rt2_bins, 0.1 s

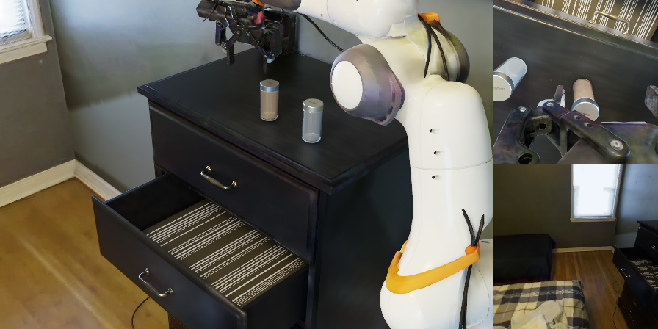R 647 -176 151, 3 -8 -100, 96 29 0, 87. Camera -290 695 678, 63 -58 -52, -68 -74 0

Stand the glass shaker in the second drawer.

0 128 119 128 128 128 128 1
